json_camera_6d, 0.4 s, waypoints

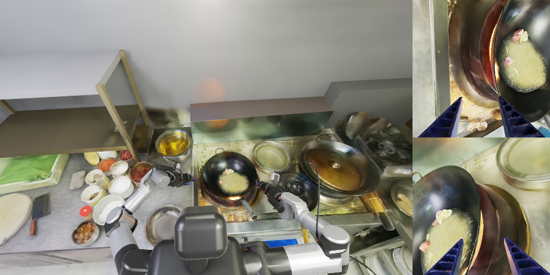R 350 285 1157, -16 -24 96, 92 32 23, 54. L -90 291 1176, 59 24 77, 76 -49 -43, 49. Camera 1227, -2 -68 -73
{"right": {"position": [0.350, 0.285, 1.157], "rotation": [0.360, -0.916, -0.175, 0.919, 0.317, 0.234], "gripper": 0.054}, "left": {"position": [-0.090, 0.291, 1.176], "rotation": [-0.281, -0.837, 0.469, 0.759, -0.493, -0.425], "gripper": 0.049}}

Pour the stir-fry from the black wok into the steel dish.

{"right": {"position": [0.338, 0.281, 1.162], "rotation": [0.392, -0.904, -0.171, 0.907, 0.350, 0.233], "gripper": 0.054}, "left": {"position": [-0.058, 0.262, 1.202], "rotation": [-0.244, -0.853, 0.462, 0.786, -0.453, -0.421], "gripper": 0.050}}
